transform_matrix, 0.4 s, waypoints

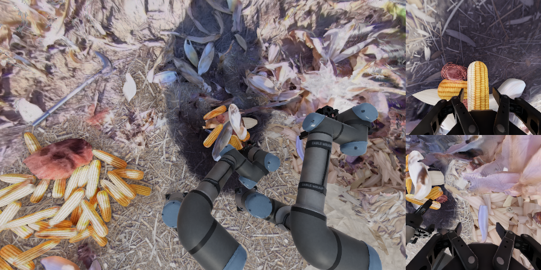R 317 -504 224, -14 13 -98, 0 -99 -14, 87. L 313 -175 55, 36 26 -90, -58 81 0, 75. Camera 214 93 1144, 17 -6 -98, -8 -100 4
right matrix: 0.991 -0.003 -0.136 0.317 0.015 -0.991 0.134 -0.504 -0.136 -0.135 -0.981 0.224; gripper: 0.087
left matrix: -0.730 -0.583 0.356 0.313 -0.523 0.812 0.257 -0.175 -0.439 0.002 -0.898 0.055; gripper: 0.075

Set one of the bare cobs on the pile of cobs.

right gripper: 0.088
left matrix: -0.730 -0.583 0.356 0.315 -0.524 0.812 0.257 -0.174 -0.439 0.002 -0.898 0.050; gripper: 0.066
